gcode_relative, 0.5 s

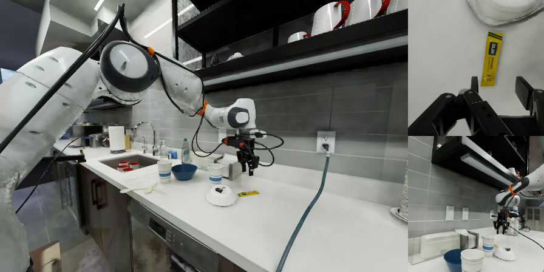R 722 -173 125, 10 -3 -99, 45 89 1, 48. Camera 111 -438 359, 74 67 -9, 67 -74 0

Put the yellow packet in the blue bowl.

G91 G1 X2.7 Y-1.8 Z-38.3 A0.9 B3.1 C-2.1 S48.2
